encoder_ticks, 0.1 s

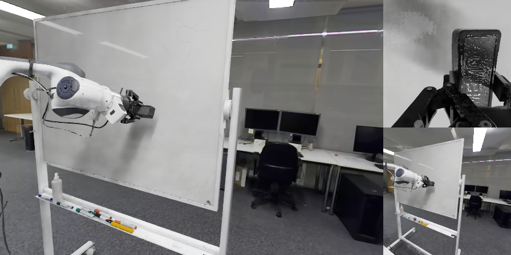R joints -12 -34 -8 -132 66 162 18, 533 -189 624, 97 0 -25, 25 0 97, 49. Camera -180 -734 713, 91 38 -17, 39 -92 5
1913,1665,1962,548,2794,3888,2248,49

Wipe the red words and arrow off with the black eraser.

1868,1656,1975,459,2725,3849,2283,11
